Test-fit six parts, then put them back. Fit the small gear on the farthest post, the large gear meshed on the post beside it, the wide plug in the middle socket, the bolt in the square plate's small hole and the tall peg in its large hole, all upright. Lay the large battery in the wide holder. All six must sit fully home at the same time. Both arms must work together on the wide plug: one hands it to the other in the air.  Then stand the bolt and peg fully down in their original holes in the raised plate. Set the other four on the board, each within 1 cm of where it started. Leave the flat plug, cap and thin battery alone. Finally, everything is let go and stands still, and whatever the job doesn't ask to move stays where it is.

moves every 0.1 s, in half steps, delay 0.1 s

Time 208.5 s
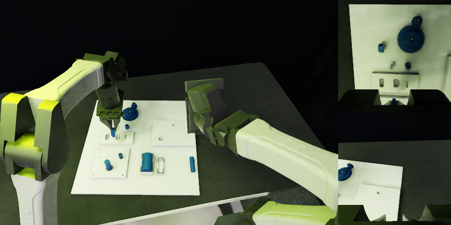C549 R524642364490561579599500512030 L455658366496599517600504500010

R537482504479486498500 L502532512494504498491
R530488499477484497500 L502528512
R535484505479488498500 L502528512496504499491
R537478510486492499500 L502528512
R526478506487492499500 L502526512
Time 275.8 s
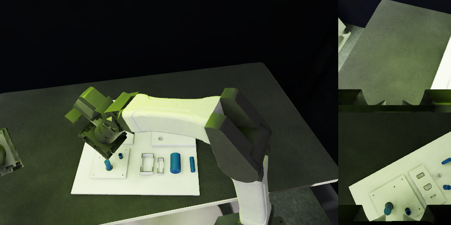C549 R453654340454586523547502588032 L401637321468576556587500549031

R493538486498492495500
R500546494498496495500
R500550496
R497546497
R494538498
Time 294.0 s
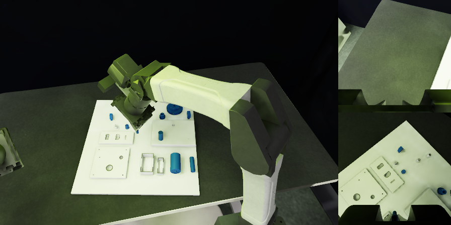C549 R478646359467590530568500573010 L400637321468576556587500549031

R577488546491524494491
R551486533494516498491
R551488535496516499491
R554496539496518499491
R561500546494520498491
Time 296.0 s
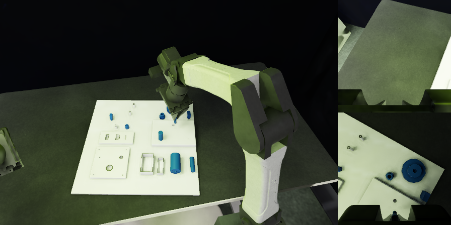C549 R504658378482593531587500549010 L400637321468576556587500549031

R497532512
R498528510
R499526508
R500526506
R500526506
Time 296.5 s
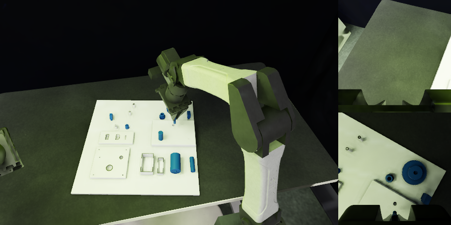C549 R504659378482593531587500549010 L400637321468576556587500549031

R502522505
R503514503
R503504503
hold
hold
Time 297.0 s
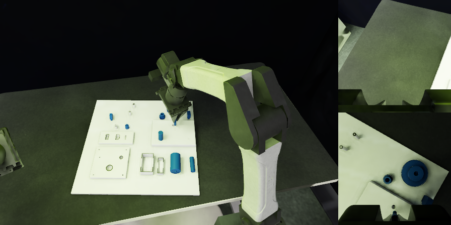C549 R505662379483594530587500549010 L400637321468576556587500549031

hold
hold
R496498499
R493498495
R493498495
R495498496
R497498497
R496498499
R496498499
R496498499
R496498499
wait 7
R497502501499504502491
R495508502499510504491
R495510502499508502491
R494514504499506502491
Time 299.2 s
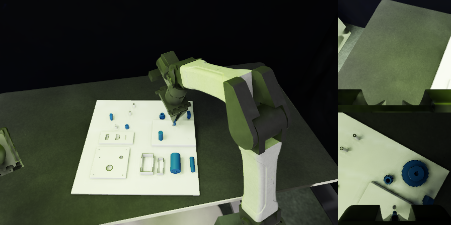C549 R504662379483594530589501546010 L400637321468576556587500549031

R496512505
R496510505
R499508504
R499506504
R499506504
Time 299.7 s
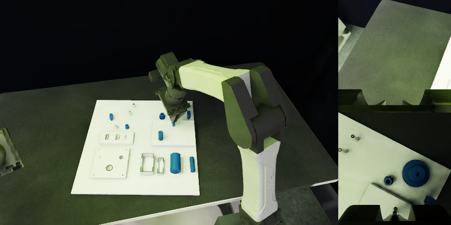C549 R503663379483594530589502545010 L400637321468576556587500549031

R499506502
R499508502
R499508502
R500510500
R500508500
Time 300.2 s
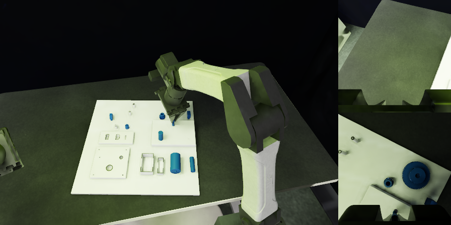C549 R503664380483594530589502545010 L400637321468576556587500549031

R501508498
R501508498
R500508500
R500510500
R500510500
R500510500
R500510500
R502510501
R502508501
R500508500
R500508500
R502508501
R500490500
R500470500
R502452501
R501434498
R503438499
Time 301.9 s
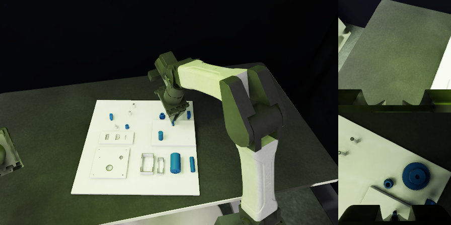C549 R502662381483594530589502545010 L400637321468576556587500549031

R504452495
R506466491
R506470490
R505468493
R504468495
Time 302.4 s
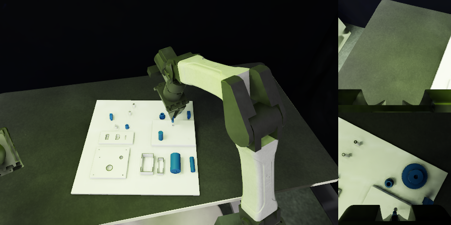C549 R503660380484594529589502545010 L400637321468576556587500549031

R503468499
R499470502
R499474504
R499480502
R499490502
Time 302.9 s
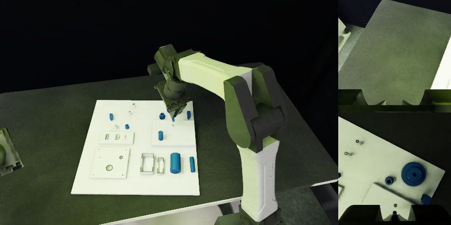C549 R503657380483594530589502545010 L400637321468576556587500549031

hold
R500504500
R500504500
R500504500
R500504500
R500504500
R500504500
R500504500
R500504500
R500504500
R500504500
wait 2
R500504500
R505504493499496497491
R510506485500490496491
R516506476500490496491
R521504470500492496491
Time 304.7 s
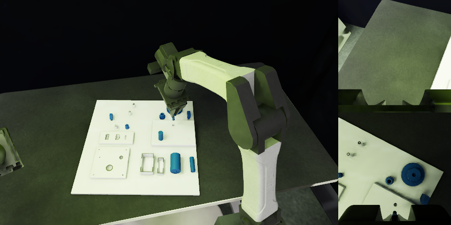C549 R504657378484594529588501547010 L400637321468576556587500549031

R512498481
R501496496506496502491
R495504507506496502491
R494512509
R494516509
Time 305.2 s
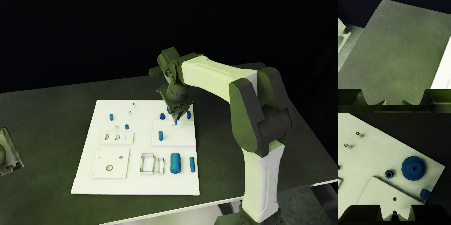C549 R505658377484594529588501548010 L400637321468576556587500549031

R497514507
R498520506
R499526504
R499530504
R499532502
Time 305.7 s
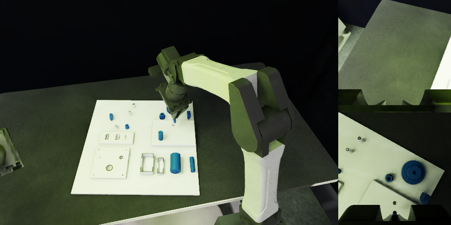C549 R504658379482593531588500548010 L400637321468576556587500549031

R500534500
R501530498495498496491
R501526496
R501524496
R501522496
